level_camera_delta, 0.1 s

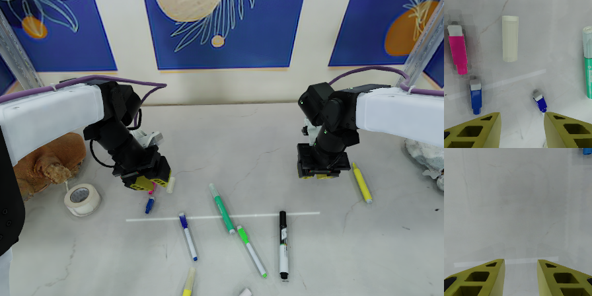R 218 506 385, 2 99 16, 100 -1 -3, 24. L -149 488 344, 39 92 -8, 92 -39 -1, 32. Camera 560, 0 73 68, 100 0 0

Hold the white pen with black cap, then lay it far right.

R463480437509508500502 L532469511504503463502
